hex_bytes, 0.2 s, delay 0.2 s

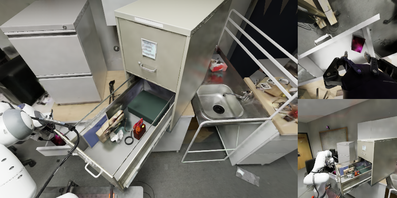R -690 969 526, 7 99 10, -91 2 40, 71. Camera 1006, 0 75 66, 100 0 0

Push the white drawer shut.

93176D8077ED84E6B633E
